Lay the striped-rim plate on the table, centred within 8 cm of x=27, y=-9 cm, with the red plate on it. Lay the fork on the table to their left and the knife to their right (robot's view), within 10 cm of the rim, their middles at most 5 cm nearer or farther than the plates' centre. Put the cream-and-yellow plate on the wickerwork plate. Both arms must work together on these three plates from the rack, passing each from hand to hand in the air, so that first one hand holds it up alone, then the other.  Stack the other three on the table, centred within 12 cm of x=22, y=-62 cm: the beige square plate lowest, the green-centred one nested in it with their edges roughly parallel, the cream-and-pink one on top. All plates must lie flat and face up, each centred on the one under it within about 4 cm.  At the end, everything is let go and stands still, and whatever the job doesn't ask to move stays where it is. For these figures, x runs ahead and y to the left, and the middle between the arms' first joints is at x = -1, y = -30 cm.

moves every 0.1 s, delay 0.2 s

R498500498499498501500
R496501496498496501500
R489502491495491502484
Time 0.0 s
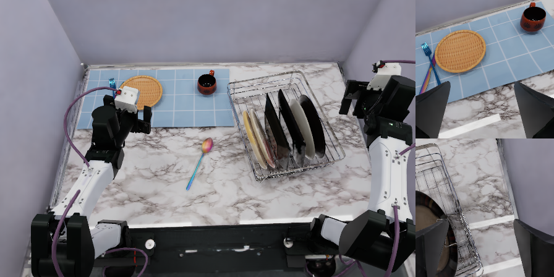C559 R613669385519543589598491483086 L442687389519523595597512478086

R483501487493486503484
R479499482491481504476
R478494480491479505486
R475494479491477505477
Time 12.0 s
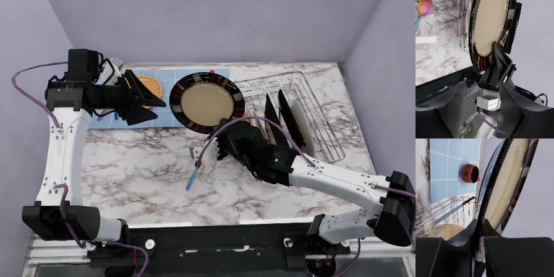C559 R507674368444539573486409538008 L466653364568559543555420523046

R499499499
R498504498
R498507498
R499508498
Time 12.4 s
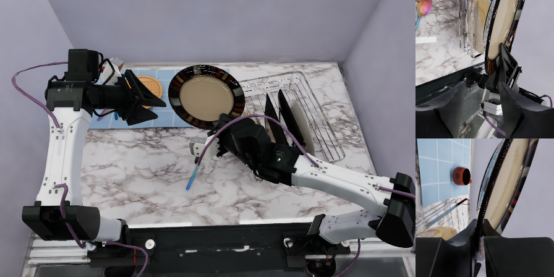C559 R506669368443534574491407535008 L466653364568559543555420523046

R499508499
R499507499
R499507498
R499507499
R500507499
R501507500
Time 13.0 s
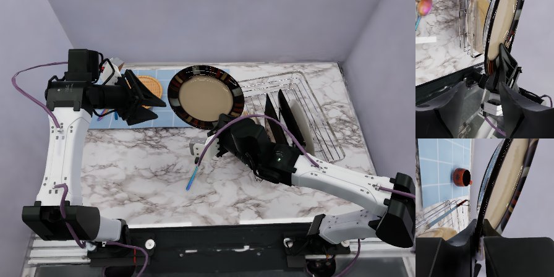C559 R506669368442534574490407536008 L466653364568559543555420523046

R501507499
R501506500
R500506499
R501506500
R500505500
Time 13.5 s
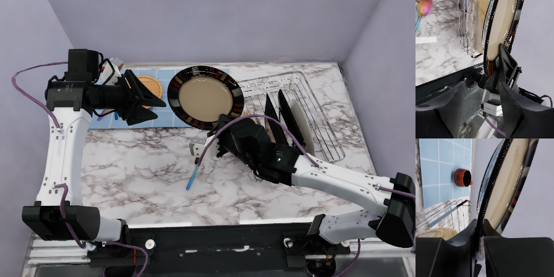C559 R506669368442535573490407536008 L466653364568559543555420523046

R501504500
R500504500
R500504500 L506504503
R500503500 L511508506501500501500
R499503500 L521516512502500502500
R499502500 L529525516501500503500
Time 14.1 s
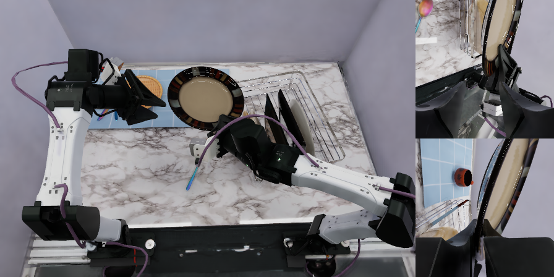C559 R506670368442535573489407536008 L466653364568559543555420523046

L531531519
L529529522
L521524520500497500500
L515518516499497499500
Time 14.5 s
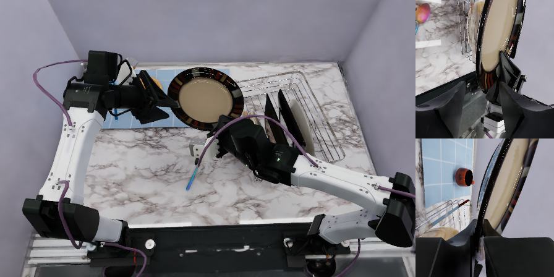C559 R506670368442536573489408537008 L474659368567560543558421519046

L509511509499497499491
L505507504499498499491
L504508500499499500493
L503509498
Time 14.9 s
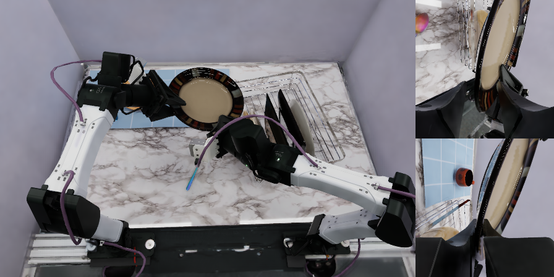C559 R506671368442536573489408537008 L478662373566559546558421519040

L503509497
L504508497
L503507496497500500485
L502503498498500500485
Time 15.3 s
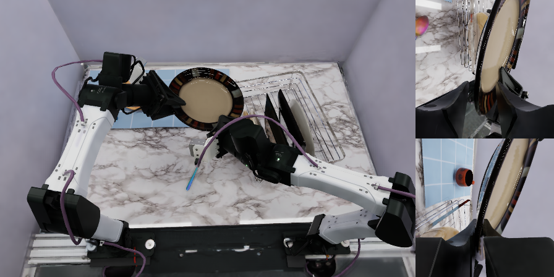C559 R506671368442536573489408537008 L478663374566559546558421519037

L500501499500500500489
hold
hold
hold
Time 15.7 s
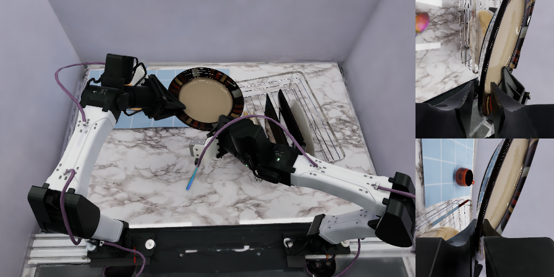C559 R506671368442536573489408537008 L479665373566560545558421521023

L500498499500500500478
L500498499500500500478
L500498499500500500487
L499499499500500500494
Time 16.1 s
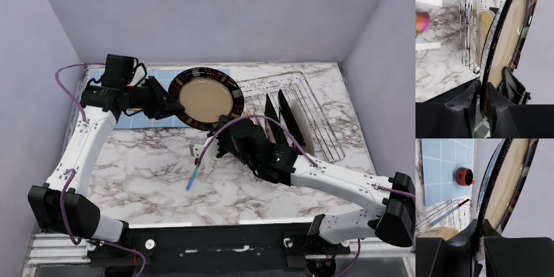C559 R506671368442536573489408537008 L479665373566560545558421521010

L499499499500500500494
L500499499500500500494
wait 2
R501501500500500500508 L500497500501500499494
R501503500 L501496500
R504512497497500496522 L502490501504501497494
R506521493494499493521 L504484502506502496494
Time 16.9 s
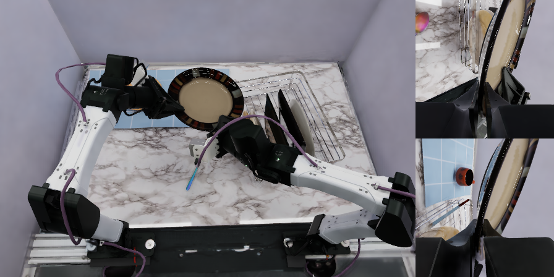C559 R506671368442536573489408537008 L479665373566560545558421521007

R514521483493499491525 L505482502507503495494
R523523472492498489511 L507477503509504494494
R531518463491499489511 L505478503509504494494
R537518459489499489500 L503480502509503494494
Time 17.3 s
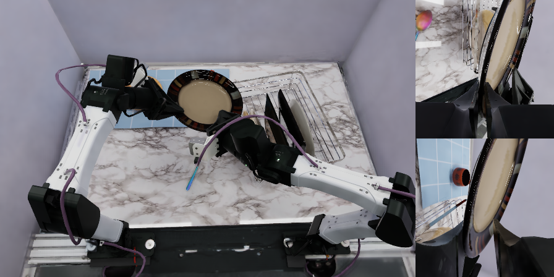C559 R506668367442533575491407535035 L479666373565562544558422524007

R536521464489501489500 L502481502509503494494
R537524473486504491500 L491491498509501495494
R539526481483507492500 L480501495508498496494
R534533486481507491500 L477499495509497495494
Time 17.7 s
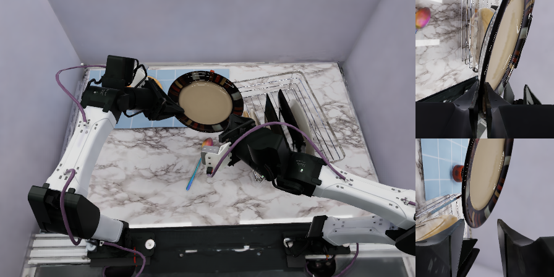C559 R514661358440531574494406535042 L479667372565562543558422525007

R533534490479507492500 L476495495510497494494
R535532494478508495500 L478493496512498494494
R538531496477509496500 L477497495512498494494
R529531493480506495500 L486492497512500493494
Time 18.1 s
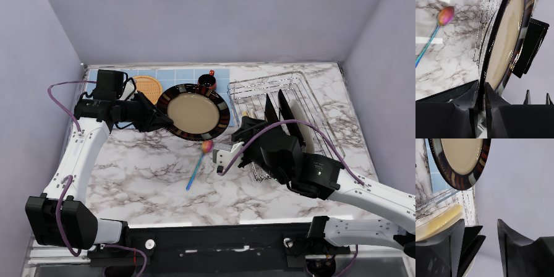C559 R521659356444534575501409542042 L469676368560566545557425534007

R525533490479504496494 L487493497511501493494
R524537490478504496494 L486494497512501492494
R529537492476505498500 L481499494511499492494
R525534491478504497500 L485495495511500493494
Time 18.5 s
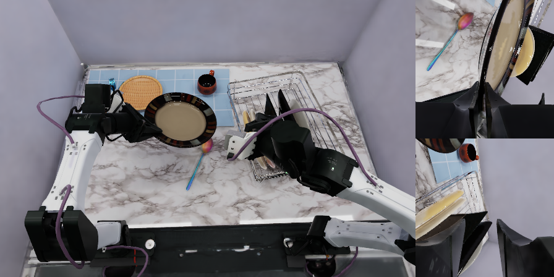C559 R529658358449538578511414549039 L460683365555568548555427541007

R525533488478504498500 L488495495511501493494
R525535487476504499500 L488496495512502492494
R529537488475506500500 L484503492511500492494
R523535487477504499500 L490497496511502492494
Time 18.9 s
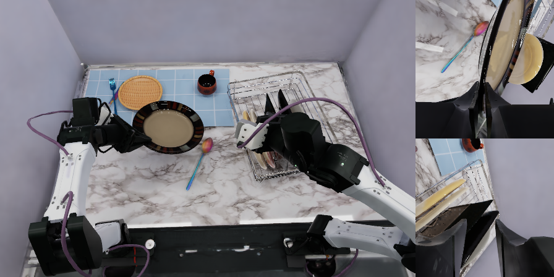C559 R536659360453541578521419555037 L452690361550569552551428547007

R521535484477503499500 L491497497511502493494
R520535483476503500500 L491498497512502493494
R525536484474505501500 L487505493511500492494
R521535483476503500500 L490501496511500493494
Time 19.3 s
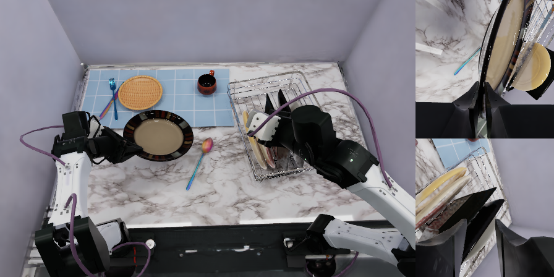C559 R543660361457545578531426560037 L444698357545571554547429553007

R520535481475503502494 L491502497511500493494
R520536480474504503494 L492503498512500493494
R524536480473506505500 L488509495512498493494
R517535479476503503500 L492502499511500493494
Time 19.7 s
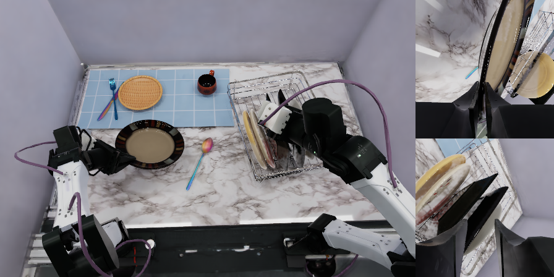C559 R550661362461550578540434563033 L437706352541572556542431558007

R515536477474503504500 L495504501512501493494
R516536476473504505500 L497507504513501494494
R519534477472506507500 L497514502512500493494
R523537477469509509500 L498518503511501493494
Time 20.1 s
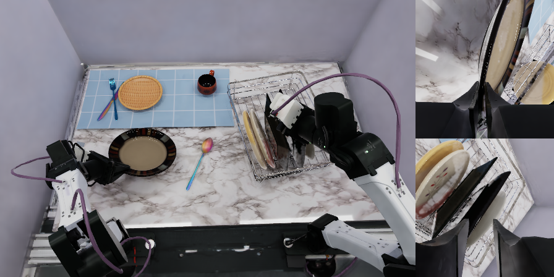C559 R556662363464553577550442564031 L432714348536573558537431562007

R524540475467509512500 L500516508512503494494
R525540473465511515495 L502510512512504495514
R522543472463511517495 L504505513512504495509
R516543469463510519500 L503507508508503497511
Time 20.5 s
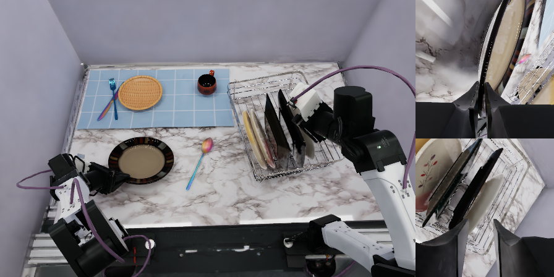C559 R567662364470557576564453560031 L430724346535572560533431564007

R513542467463510521500 L503511503504502497500
R508542464464511523500 L502512499503502496500
R504543463464511524500 L500512497503502496500
R497540463468510524500 L495508487502501497508
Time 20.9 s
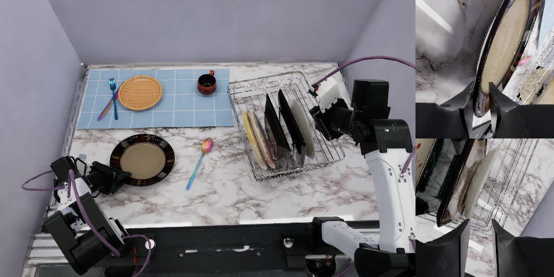C559 R578668364475568569579473555027 L430728347535570562534428561018

R493539466470510524500 L491504479502502498508
R489534469474507521500 L489492471502503498506
R486532471477504519500 L491483465502504496500
R484530471478502517500 L496479471502506496500
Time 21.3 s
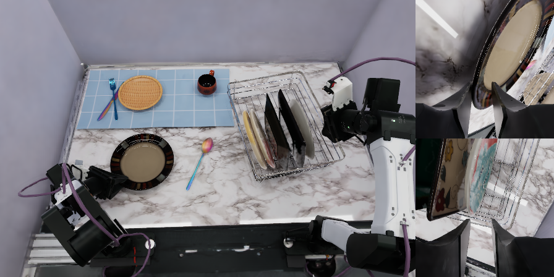C559 R584674363476574563588490546027 L425731343532571563533430563026

R483528472480500515500 L500472477503507496500
R483526474481499513500 L507471482503508495500
R483525474482499512500 L507470485503506495500
R484525475483498512500 L506472488503504495500
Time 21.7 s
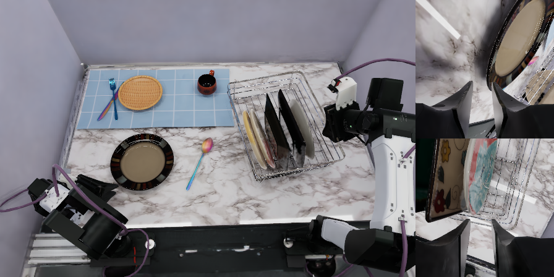C559 R585674363475574563590495542027 L420727335531572562534430563026

R484524476483498511500 L507475490503504494500
R484524476483498511500 L508480494503503494500
R485524477484498511500 L508482496503502494500
R485523477484498511500 L507483498503502494500
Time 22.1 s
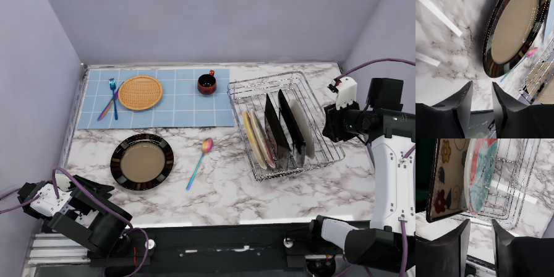C559 R585674363474574563591496542027 L419722332532572562536430562026

R486523478485498510500 L505482498503501495500
R486522478485498510500 L503481499504501495500
R486522479485498510500 L503481499503500495500
R486523478485498510500 L504483500503500495500
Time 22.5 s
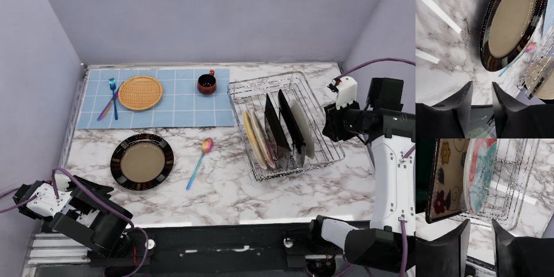C559 R585674363475573563591495542027 L420719330534572561536430562026

R486523477484498510500 L504486501503500495500
R485523476484498510500 L505489501503500496500
R485524476484498510500 L504490502503500496500
R485524476484498510500 L503491502504500496500
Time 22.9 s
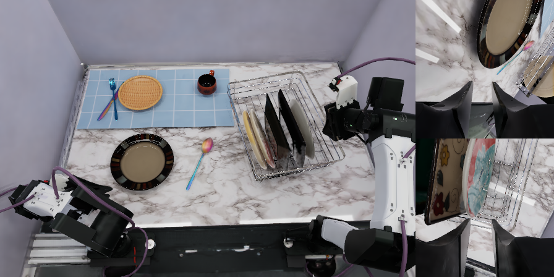C559 R585674364475572564591494542027 L419717329535571561536430562026

R486523476484498510500 L503491502503500496500
R488519477485499509500 L503492503503500496500
R491514480488499507500 L503494503502500497500
R494509483491500504500 L502497502501500497500
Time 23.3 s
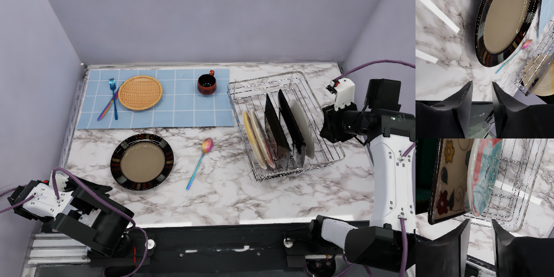C559 R583677363471574560590500543027 L420715329535570562535429561026

R496506487493500502500
R498504491496500501500
R499502495
R500500498
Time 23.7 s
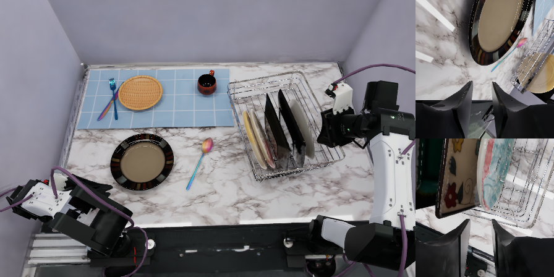C559 R582679359467577554590508543027 L420714330538568563533427560026

hold
hold
R501499501
R501499501
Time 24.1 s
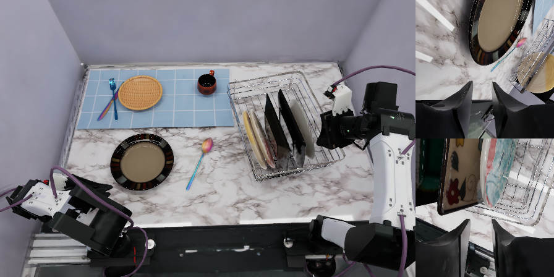C559 R581680357467578552590510543027 L420714330538568563533427560026

R501499501
R501499501
R501499501
R501499501
R501499502
R501499502
R501499502
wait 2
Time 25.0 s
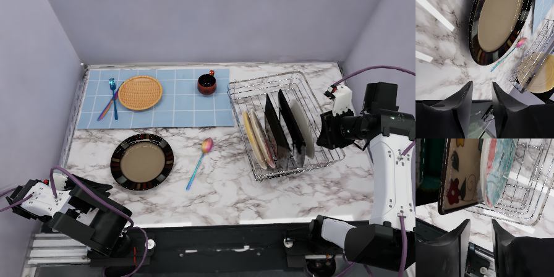C559 R581680357467578553590509543027 L420714330538568563533427560026

hold
R498506506
R495513511
R491524518
R488532524499500499500
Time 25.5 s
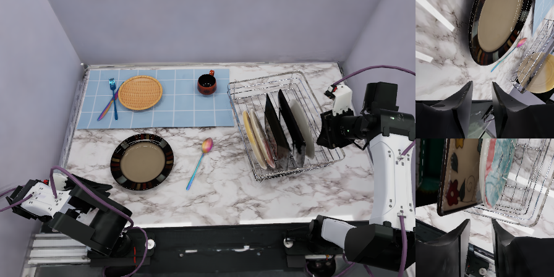C559 R581680358467578554590509543027 L420714330538568563533427560026

R491528524
R492528527
R493527528501502498500
R493524525502502498500
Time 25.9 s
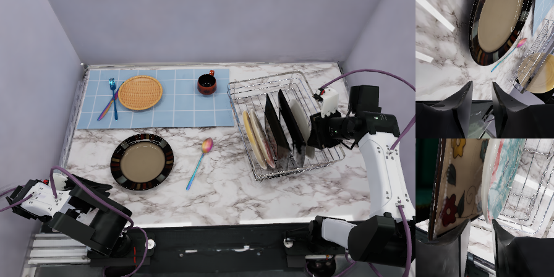C559 R577689363465579551589510545027 L420714330537568563533427560026

R494520521
R497510515502502499494
R500504510501502499494
R500502506
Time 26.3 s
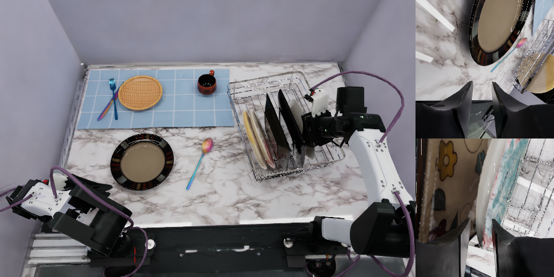C559 R575696368466579552589509545026 L420714330537568563533427560026

R500504503
R500503503
R500503502
R500503502499501499491
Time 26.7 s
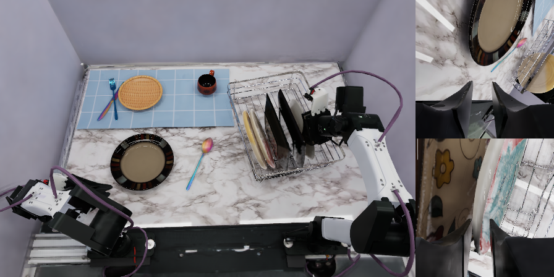C559 R575696370466578553589508544021 L420714330537568563533427560026

R499501501500501499491
R500499501500501500494
hold
hold
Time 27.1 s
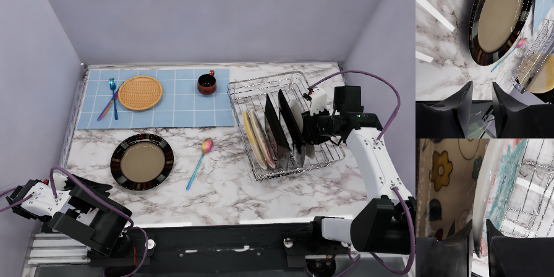C559 R575697370467579552589508544013 L420714330537568563533427560026

hold
R500499500500500500487
R500499500500500500487
R500499500500500500491
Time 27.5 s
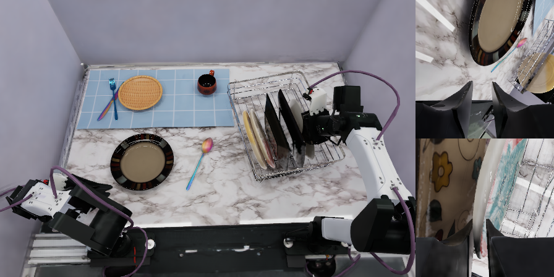C559 R575697370467579552590508543011 L420714330537568563533427560026

R499500500500500500491
R499500500500499500491
R500499500
R500500500
R499496501500500502491
R499493501500499503491
R497482501499499506491
R495471501499499509491
R491457501500499510491
R486445502502499510491
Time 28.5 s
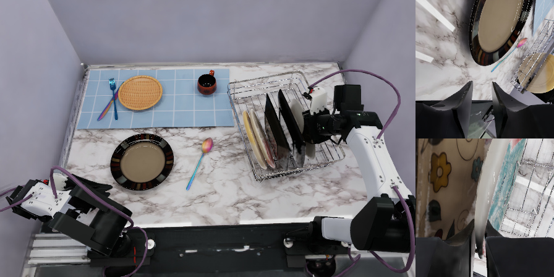C559 R575696370467580551590510543010 L420714330537568563533427560026

R485450504505498508491
R486448505507497507491
R488449504506497506491
R492445505505497505491
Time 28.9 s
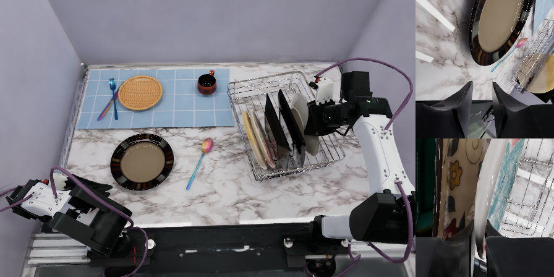C559 R575687370465580549590515540009 L420714330537568563533427560026

R495441507508496504491
R496444508513494500491
R497448507517492496491
R494452507522489492491
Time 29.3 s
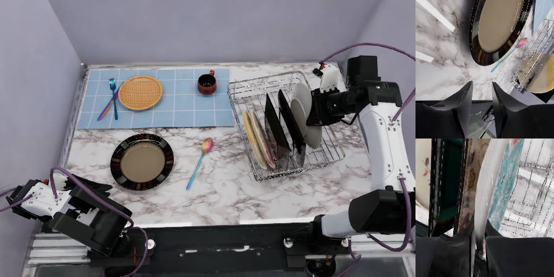C559 R573675371463579548590518540009 L420714330537568563533427560026

R491453509526487489491
R485453510530485486491
R483446512534485485491
R483442513539485485492 L504495503501502500500
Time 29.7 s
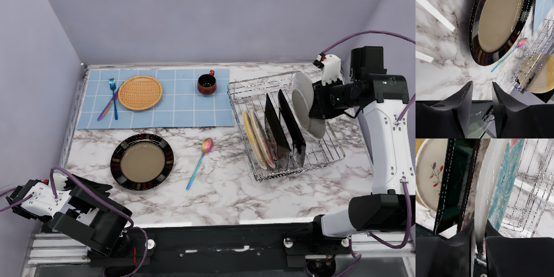C559 R572668372464578552587509548009 L420714330537568563533427560026

R483442514540486484491 L507489506501503500500
R484448514539487485491 L514478512502506499505
R484456514536488485491 L521469516503508498505
R488462514531491488491 L522470515502507496500
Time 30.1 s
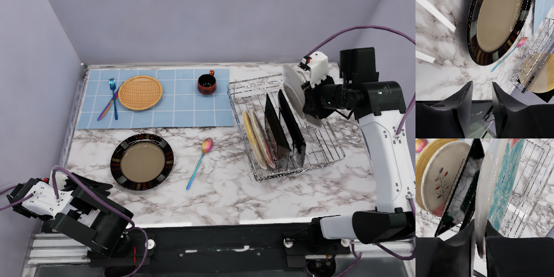C559 R565660372464571561578487561009 L421713331538569562536427559026

R489463515529492490491 L525467515502506494500
R488461515530492491491 L526465516502506492500
R485460514530492492491 L529461518503507492500
R481459512531491492492 L530459519503508493508
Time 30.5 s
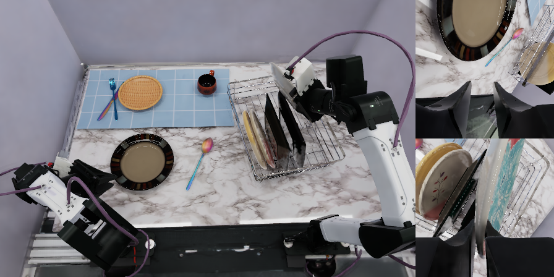C559 R560659372465566566568469567009 L426705336542569559544427553030

R477459511531490494491 L530459518503507493508
R477461511530490495492 L529461517503507492506
R475464510529490495491 L529461516503506492500
R473466509527490496491 L529461515502507492500
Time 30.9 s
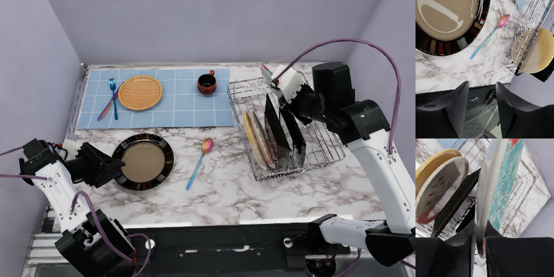C559 R554659371465561571557454568009 L434694341549567556548425546037

R472468508527490496491 L530460516503508493500
R480466508524493500491 L522471512502505494500
R480468507523493500491 L522473512501505494507
R477470506523493500492 L523473513501505494507
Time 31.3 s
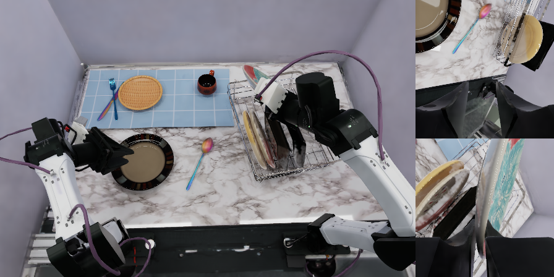C559 R546660371462557573543441568009 L442682345556563553550423539038

R473472504524492499491 L527467516503507495505
R468474503525491499491 L529464518504508496500
R470472504527491499491 L528464519504507496500
R469473504526491500491 L528465519503507496500
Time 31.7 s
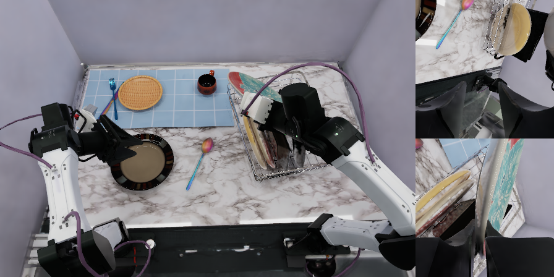C559 R539663369459555572531434568009 L450674348562561550550421534044

R467475502526491499491 L529466519504506497500
R464476501526491499491 L529467519504506497500
R469473503525493501491 L524474518503505498500
R468472505526493502491 L517480517503503499500
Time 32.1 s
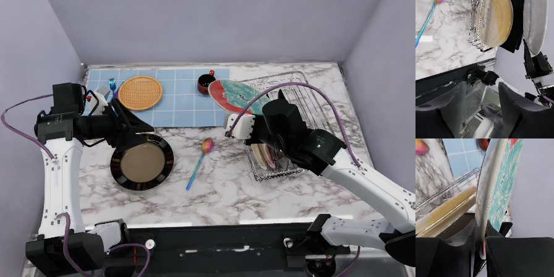C559 R529669366454552572515425564009 L460662352569557545551418527044

R469472507527495502491 L512487515
R471471508526496503491 L509491512502501500500
R473470507524497504491 L506494511
R476467507522497506491 L502497510
